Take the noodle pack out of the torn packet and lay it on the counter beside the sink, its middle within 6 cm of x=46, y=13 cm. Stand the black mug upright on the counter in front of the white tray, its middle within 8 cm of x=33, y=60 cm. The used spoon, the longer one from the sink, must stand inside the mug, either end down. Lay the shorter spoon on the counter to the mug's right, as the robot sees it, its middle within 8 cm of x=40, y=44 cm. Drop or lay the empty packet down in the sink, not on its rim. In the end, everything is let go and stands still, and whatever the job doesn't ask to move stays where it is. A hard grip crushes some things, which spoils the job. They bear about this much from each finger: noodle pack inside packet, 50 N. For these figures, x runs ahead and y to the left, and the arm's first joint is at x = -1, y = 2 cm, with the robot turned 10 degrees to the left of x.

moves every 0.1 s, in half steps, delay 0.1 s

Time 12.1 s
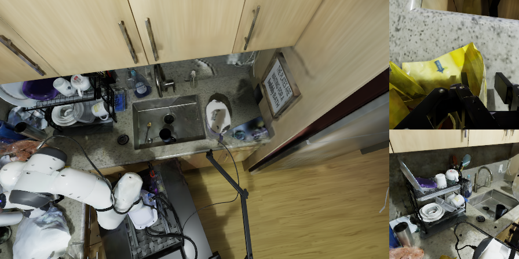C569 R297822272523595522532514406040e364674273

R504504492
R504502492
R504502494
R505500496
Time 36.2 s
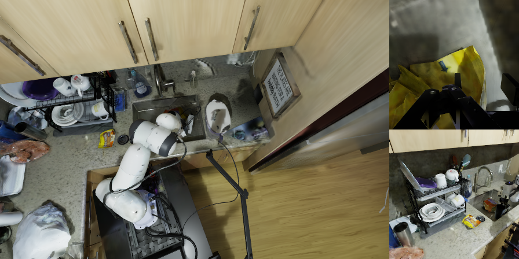C569 R481850387520598510482514403055e455695316

R497360491
R495350485
R489348479
R479350475494496502500
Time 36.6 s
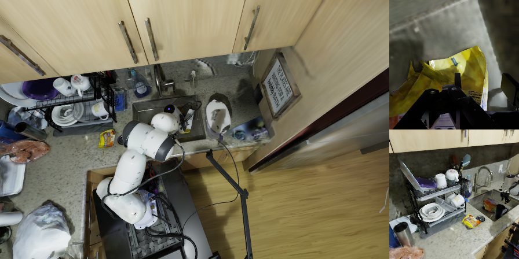C569 R481833388520597510481514403055e453685309

R451394472490492501481
R425436471485490501481
R411472473484488501484
R403496476484488501493
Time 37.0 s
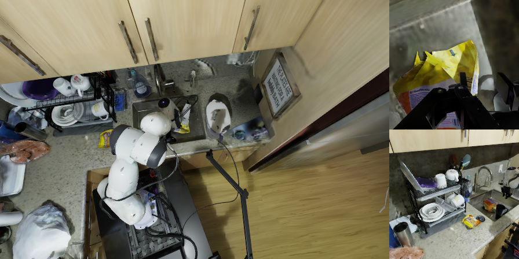C569 R473816386521598506485509402035e447673301

R403504482484488501500
R411506486485490501500
R419504492488492502500
R430502494490494501500
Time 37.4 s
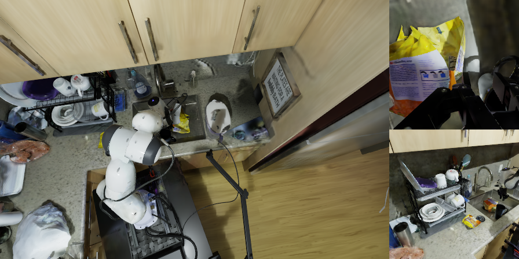C569 R460818383520598500491502400036e442671301

R441500495490496501500
R456498496492498501500
R463496498494498500500
R468496500
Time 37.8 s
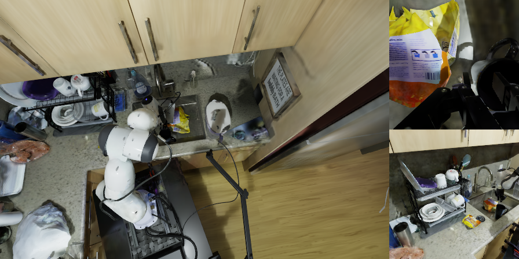C569 R451819381521598496495497400036e439671303

R471496501496500501500
R471496501
R473496503496500501500
R473498503
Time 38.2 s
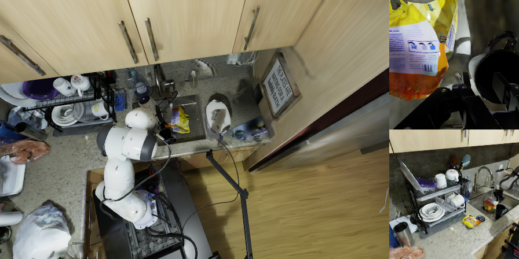C569 R448819381521598494496495400036e438671303

R473498503496500501500
R476498504
R482498504
R487496504
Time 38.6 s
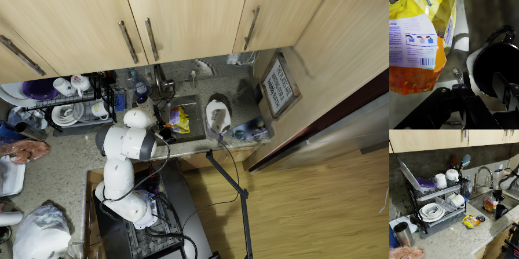C569 R445819381521597493497494400036e437671304

R491496505
R491496505
R492496507
R492496507
R494496506
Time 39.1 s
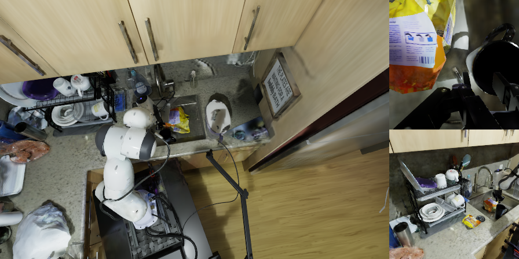C569 R445819380521598493496493400036e437671304

R496496508
R500498506
R502498506
hold
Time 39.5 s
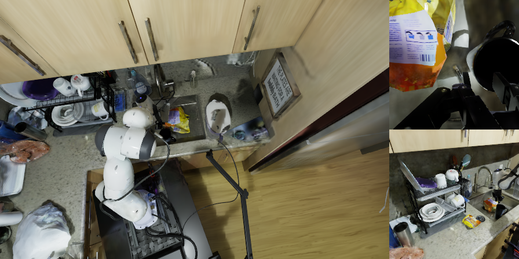C569 R444819381520598493496493400036e437671304

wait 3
R502518499
R506536498
R509552497
R511562501
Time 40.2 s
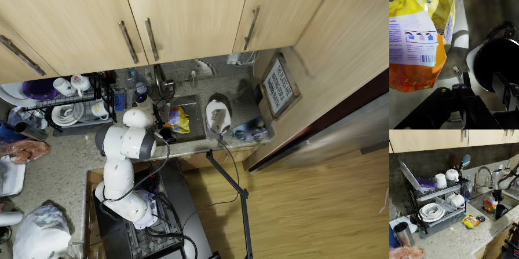C569 R444819380521598492495493400036e437672304

R511554507
R508550512
R506544513
R506540513
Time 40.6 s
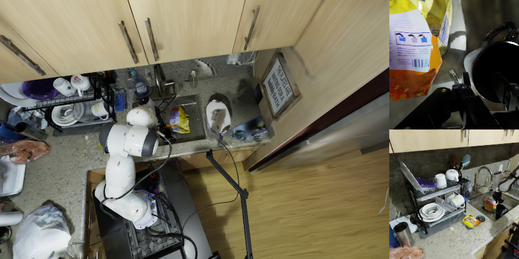C569 R446826379520597490496491401036e438675308

R504538511
R504534511
R504534511
R504534511
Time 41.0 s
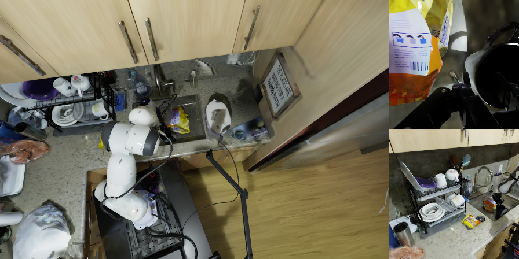C569 R446829379520597490496491401036e439677310

R506534511
R504528511
R501524510
R501518510
